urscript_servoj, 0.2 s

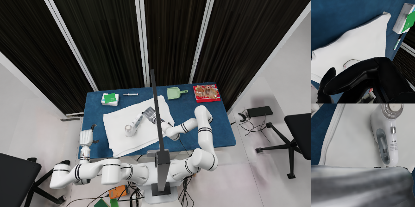R joints 75 -91 25 -111 -9 67 -83, 402 35 146, -2 21 -98, 73 67 13, 89, tips -29 77 135, -37 150 140, -42 82 97, -58 80 89, -63 82 58. L joints -2 -69 1 -90 87 93 3, 311 408 168, 53 -45 -72, 82 6 57, 97, tips 11 68 142, 22 151 146, 29 81 92, 42 77 76, 60 72 74. Camera -182 18 1334, 51 -3 -86, -8 -100 -2
servoj([1.3135, -1.5952, 0.4381, -1.9442, -0.1624, 1.1647, -1.4551]) # right
rq_move(27) # right
set_thumb([-0.029, 0.077, 0.135]) # right
set_index([-0.037, 0.150, 0.140]) # right
set_middle([-0.042, 0.082, 0.097]) # right
set_ring([-0.058, 0.080, 0.089]) # right
set_little([-0.063, 0.082, 0.058]) # right
servoj([-0.0410, -1.2114, 0.0249, -1.5696, 1.5199, 1.6195, 0.0491]) # left
rq_move(0) # left
set_thumb([0.011, 0.068, 0.142]) # left
set_index([0.022, 0.151, 0.146]) # left
set_middle([0.029, 0.081, 0.092]) # left
set_ring([0.042, 0.077, 0.076]) # left
set_little([0.060, 0.072, 0.074]) # left

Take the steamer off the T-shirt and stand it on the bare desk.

servoj([1.5452, -1.6627, 0.4949, -1.7005, 0.0587, 1.0122, -1.5373]) # right
rq_move(40) # right
set_index([-0.037, 0.149, 0.140]) # right
